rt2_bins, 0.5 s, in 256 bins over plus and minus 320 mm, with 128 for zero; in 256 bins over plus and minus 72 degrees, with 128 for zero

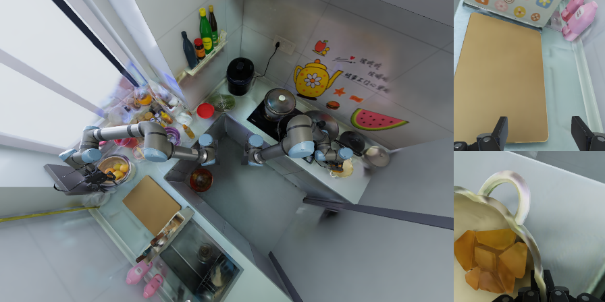R -162 -849 89, -8 -31 -95, 24 92 -32, 8. L -398 844 293, -61 -25 -75, -72 57 39, 71. Camera -372 -5 1201, 27 3 -96, 2 -100 -3

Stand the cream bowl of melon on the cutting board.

0 128 128 129 128 128 128 255 128 128 128 128 128 128 46
